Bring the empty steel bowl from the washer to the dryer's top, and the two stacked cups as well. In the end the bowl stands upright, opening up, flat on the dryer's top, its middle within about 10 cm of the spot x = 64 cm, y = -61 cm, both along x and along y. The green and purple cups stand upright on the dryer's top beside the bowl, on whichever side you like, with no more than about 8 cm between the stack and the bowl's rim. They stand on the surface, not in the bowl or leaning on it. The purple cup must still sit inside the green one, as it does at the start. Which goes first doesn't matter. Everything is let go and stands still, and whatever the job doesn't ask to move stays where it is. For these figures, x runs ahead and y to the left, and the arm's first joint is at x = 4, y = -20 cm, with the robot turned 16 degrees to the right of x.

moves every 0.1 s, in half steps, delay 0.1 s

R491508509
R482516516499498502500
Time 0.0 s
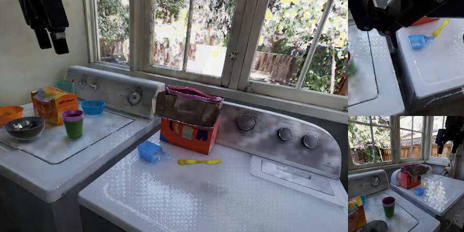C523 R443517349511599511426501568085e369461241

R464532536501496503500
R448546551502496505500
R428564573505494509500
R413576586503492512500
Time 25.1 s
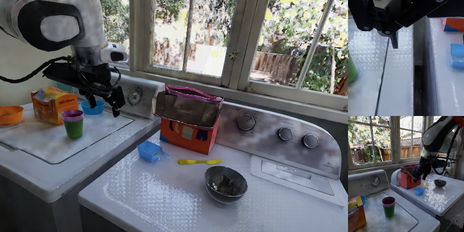C523 R451563387506596528408494538085e395452274

R360486582510466487500
R366494584509472489500
R369500586510478493500
R391514580508486497500
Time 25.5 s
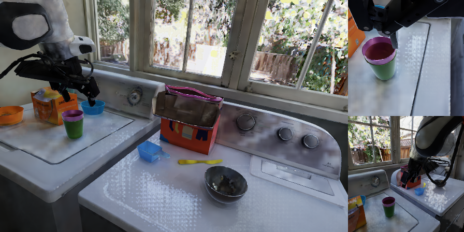C523 R427562398506594534402500519085e392452274

R413526577505492498500
R449534565
R475536557
R494524548502504505500
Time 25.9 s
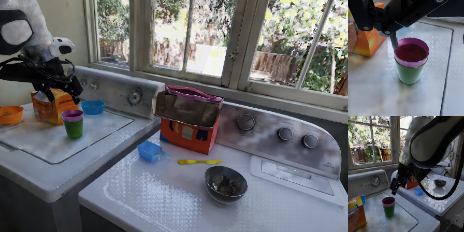C523 R413565404507593536401503512085e392453278

R504510544501504507500
R507500538502506505500
R508492536502506505500
R509492535502506505500
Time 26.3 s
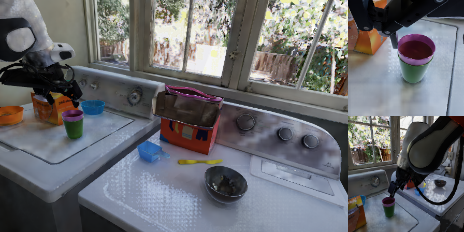C523 R412568406506593536401502511085e394453281

R508492532502506505500
R507496527500504504500
R507500519
R505502509
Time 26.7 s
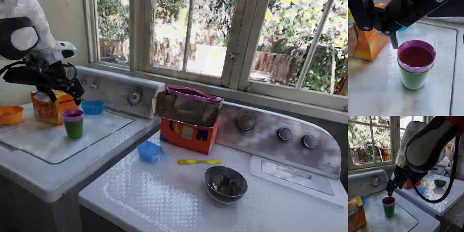C523 R412567409506592538401501513085e395453283

hold
R500500496
R499498493
R499498493
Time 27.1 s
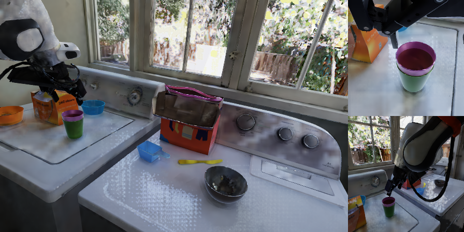C523 R413568411505593537401500514085e396454285

R499496493
R498496495
R500496496
R500496496
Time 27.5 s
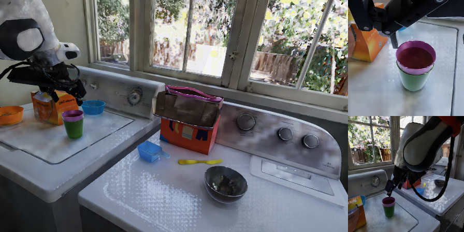C523 R413568410505593537401500514085e396454285

R500496496
R500496496
R500498496
hold
R499502497
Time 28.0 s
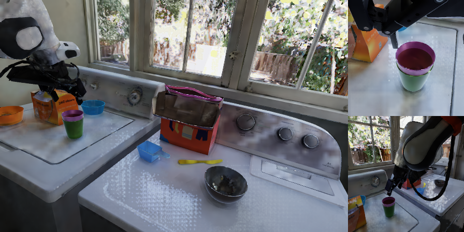C523 R413567410505593537401500514085e395454284

R499502497
R499502497
R499502497
R499502497
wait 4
R488500492
R479500484
R470500478
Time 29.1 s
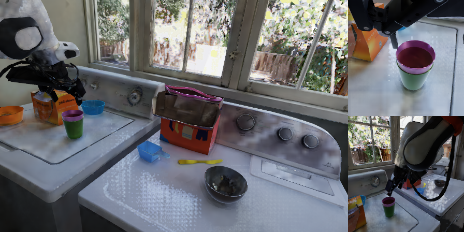C523 R413567409505593536401500513085e395453284

R467498476
R475496482
R484496491
R492498499
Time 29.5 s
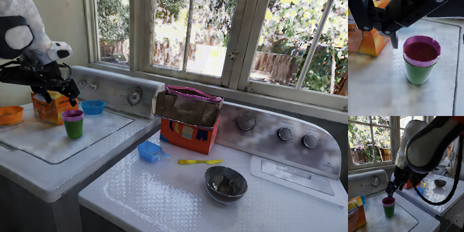C523 R409567406506593536401501512085e393453281

R495500502
R494500504
R494500504
R494500504
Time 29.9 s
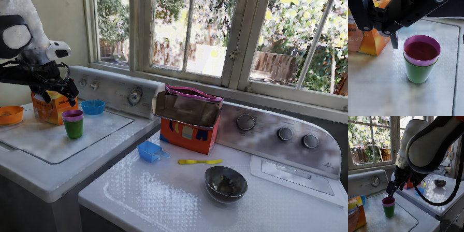C523 R409567406506593536401501513085e393453280

R496500505
hold
hold
hold
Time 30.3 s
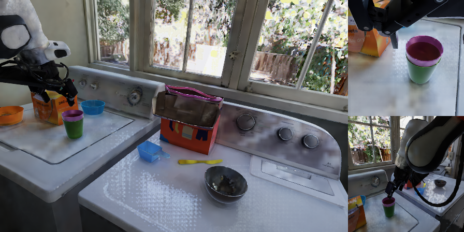C523 R408567406505593536401500513085e393453280

R504502502
hold
hold
hold
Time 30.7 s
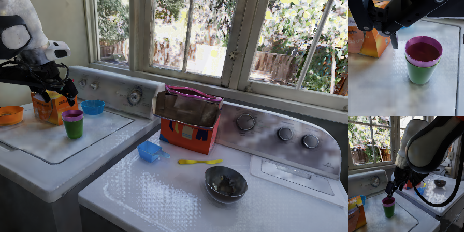C523 R408567406505593537401500514085e393453280

hold
R501518507
R501534512
R503558523
R505576533
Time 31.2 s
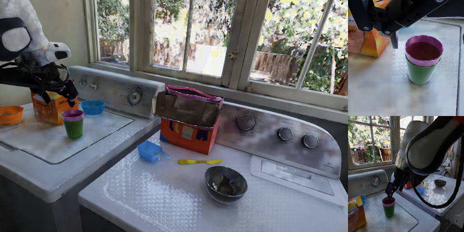C523 R408569406505593537401500514085e393453282

R507578538
R506570540
R505556546
R507544552
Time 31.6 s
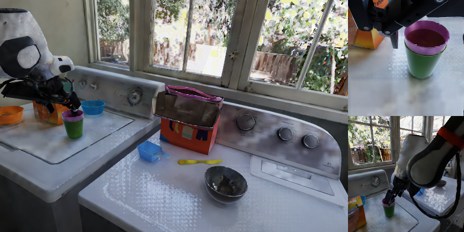C523 R408579409505593537401500514085e398455290

R510538555
R512538556
R512540556
R508544554
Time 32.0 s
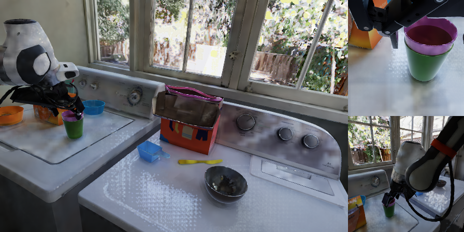C523 R409584414505593537401499514085e403458297

R505544553
R506542551
R505534546
R506526540
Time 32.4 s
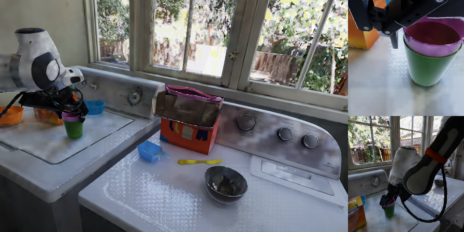C523 R410589419504593537401499514085e406461304

R506518531
R505512524
R505510518500498496460
R504508515500498496460
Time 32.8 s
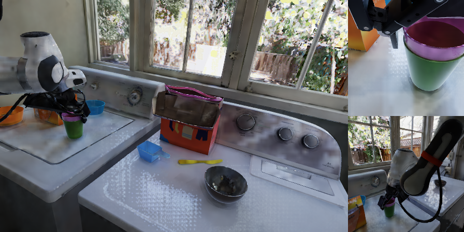C523 R410590422504593537401498514084e407463307

R503508512499498497460
R501510507499500497460
R502510501498500499460
R502510496498500499460
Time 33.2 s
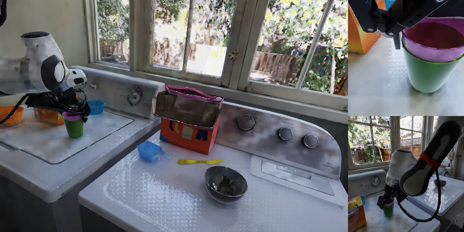C523 R410590424505592538401500514079e407463308

R501510494
R501510494
R501510494
R501510494
R501496494
R501482492
R500452491
R500424489
R500384489
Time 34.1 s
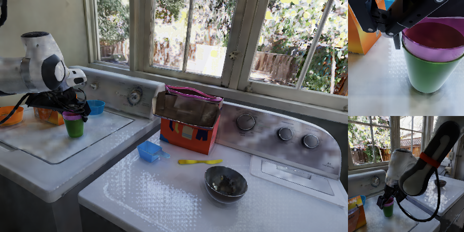C523 R410590424505593537401500514079e407463307

R502354486
R500350480
R500358476
R497388472
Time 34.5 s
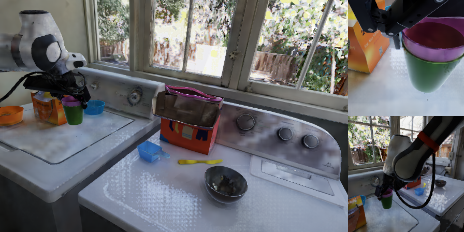C523 R411574425505593537401499515079e404459300

R498412475
R499444478
R497462481
R498474484
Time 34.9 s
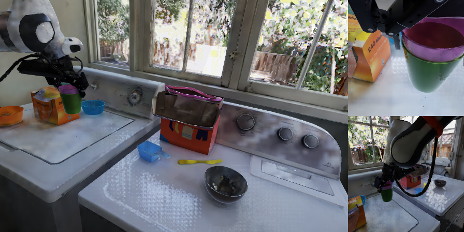C523 R411564424506593537401501515079e400456294

R498478486
R498478486
R498478486
R498478486
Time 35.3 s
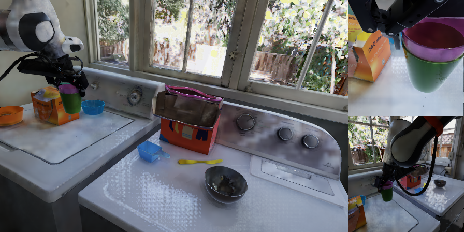C523 R411564424506593537401500515079e400456293

R499482488
R498490490
R500500491
R501506494
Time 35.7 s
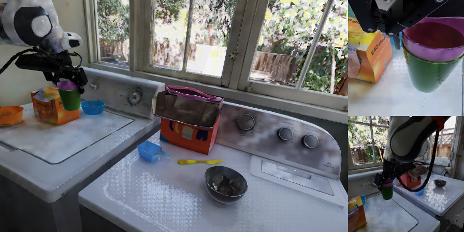C523 R410560423505593537401500513079e399455291

R502506496
hold
hold
R500500504
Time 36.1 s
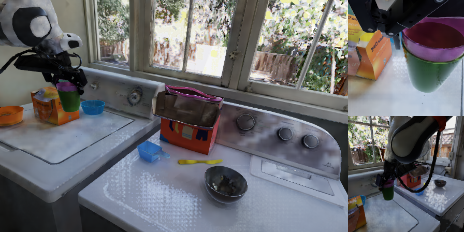C523 R410561422505593537401500514079e398455290

R500500504
R500500504
R500500504
R500500504
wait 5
R512502492
R525502483500502500490
R555500466500504500490
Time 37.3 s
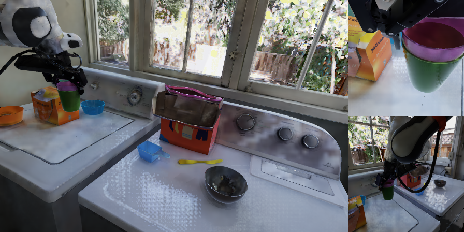C523 R411561422505593537401500514079e398455290

R578498448498506499490
R608494426499510497490
R626492410499514497490
R638492398501518498490
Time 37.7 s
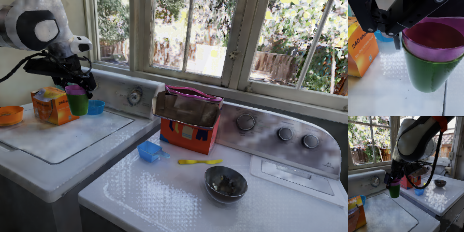C523 R423562416506593536402499518079e398454287

R643492391501520498490
R644492390501520498490
R642494391501522498490
R639494392501522498490
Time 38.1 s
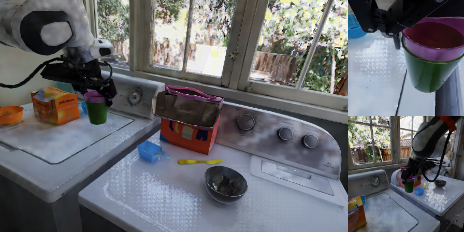C523 R446562401510593536404500528079e398453281

R637496395501524498490
R638496398500524500490
R639498400500524500490
R639500400500522500490
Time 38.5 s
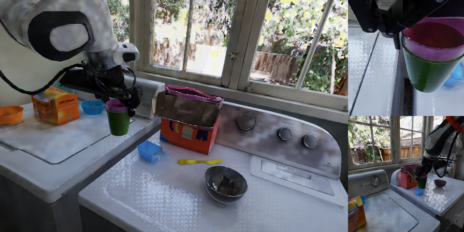C523 R470562385516593534409500541079e398453277

R639502400500522500490
R639508405500520500490
R644514409499518502490
R644532418499516502490
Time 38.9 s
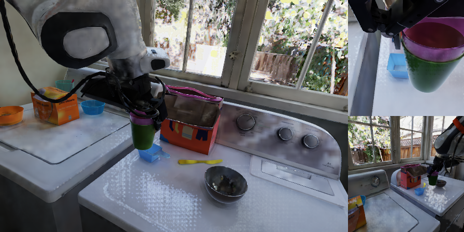C523 R491563368520593532415501552079e402453275

R650548425499516502490
R631582443499510502490
R614610457499506502490
R578622483
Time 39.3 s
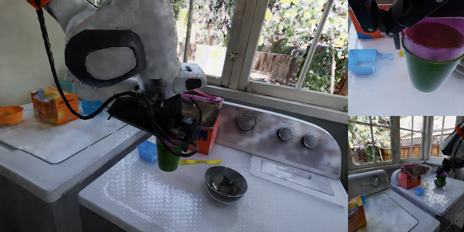C523 R510569353522592531420500559079e409454278

R550624501
R531598514
R521572521
R518546523
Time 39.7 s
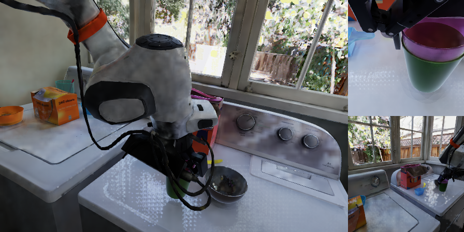C523 R516586350522593529420500561079e420458287

R517530521
R516516518
R515508516
R515504516
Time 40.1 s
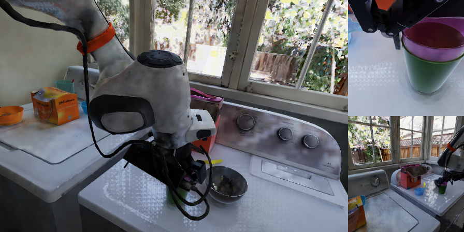C523 R516591350522593529420500560079e424460290

R513502515
R511502514
R507504510
R502504505
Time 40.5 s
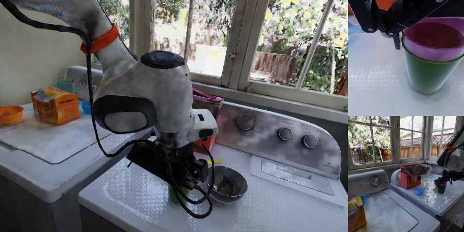C523 R518591352522593530420500560079e425461290

hold
hold
hold
R498498499
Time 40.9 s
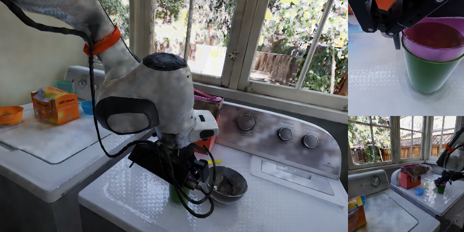C523 R518592353522593530420500560079e426462291

R498498499
R498498499
R496498498
R496498498
R496498498
R496498498
R496502498
R496506498
R496506498500500500514
R498506499500500500506
R498506499500500500506
R499506497
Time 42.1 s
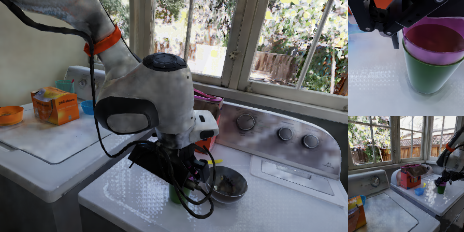C523 R518592353522593530420500560084e426462291

R499504497
R499504497
R498504499
R498504499
R498504499
R499504497
R499504497
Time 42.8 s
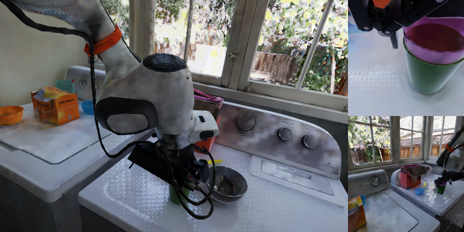C523 R518592353522593530420499559085e426462291

R493492490
R488482483
R482470477
R476460470
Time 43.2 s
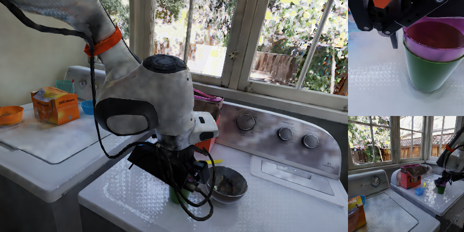C523 R518593352522593530420499560085e426461290

R470446460
R462438452
R457416445
R451396443
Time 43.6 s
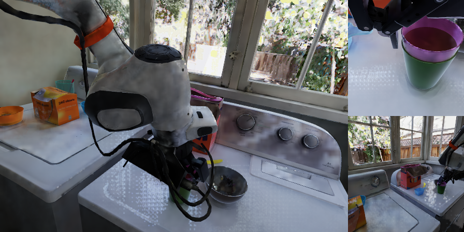C523 R516587348523592531420500560085e421459286

R452384450
R455378458
R461398465
R467420470
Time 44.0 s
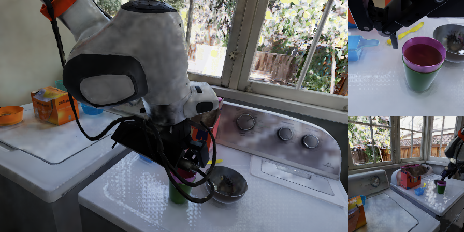C523 R513572344523592531419500558085e410454278

R474454475
R480478480497504503500
R486494483497504503500
R487498485495504502500
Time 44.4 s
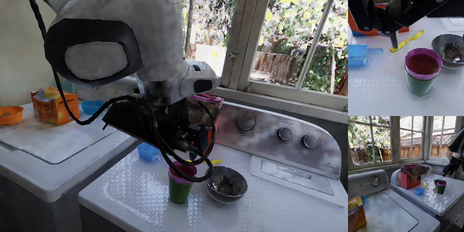C523 R511565342523592532419500558085e404453273

R489498486495504502500
R491496487497504503500
R492494490
R493494492
